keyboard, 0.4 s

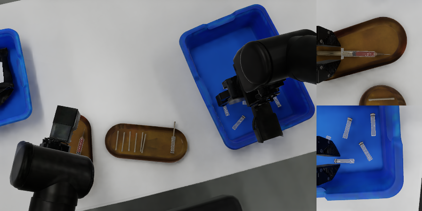R 173 983 204, -11 99 0, -94 -11 -32, 15. L -212 1002 31, 0 100 0, 98 0 -20, 26. Camera 1021, 0 98 19, 100 0 0

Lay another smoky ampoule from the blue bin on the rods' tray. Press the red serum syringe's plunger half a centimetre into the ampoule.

R> x1 L> d1 z2
